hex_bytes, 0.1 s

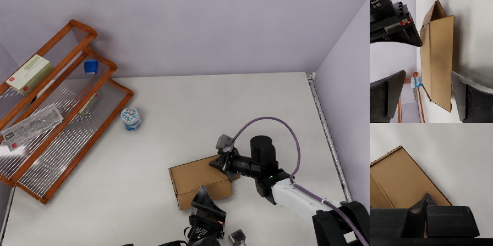R 99 848 294, -84 42 35, 39 0 92, 0. L 70 849 181, 41 28 87, 6 94 -34, 87. Camera 918, 1 89 46, 100 -1 0

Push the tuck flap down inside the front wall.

800800800800800800FFF80D7F27F381383580C011
